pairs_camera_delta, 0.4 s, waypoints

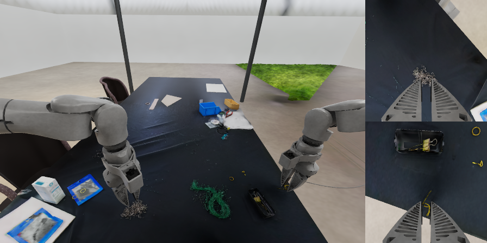R 451 280 636, 0 87 49, -30 -47 83, 19. L -181 273 517, -1 87 50, -73 34 -59, 22. Base. Camera 589, 1 -87 -50

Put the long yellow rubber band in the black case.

R: position x=-52 y=-17 z=-35 rotation rx=+1.1 ry=-28.7 rz=-15.7 grip=-13 | L: position x=+0 y=+0 z=+0 rotation rx=+0.0 ry=-0.1 rz=+0.0 grip=-1 | base forward=+0 left=+0 turn_left=+0.0
